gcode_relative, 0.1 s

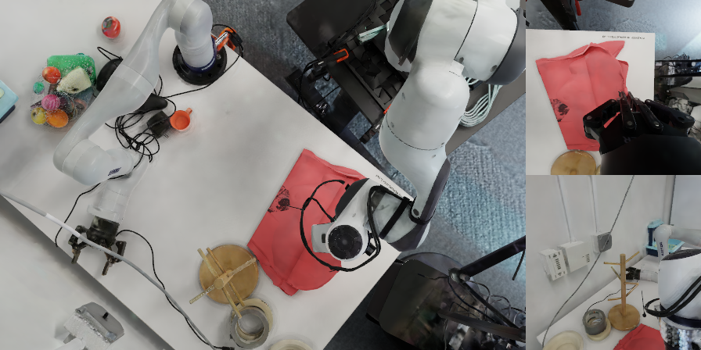R 442 289 117, -22 9 -97, -14 98 13, 9. Camera 641 147 1439, -8 -10 -99, -78 62 0

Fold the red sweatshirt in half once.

G91 G1 X-1.4 Y3.1 Z-6.6 A-0.2 B-0.5 C-0.3 S0.0
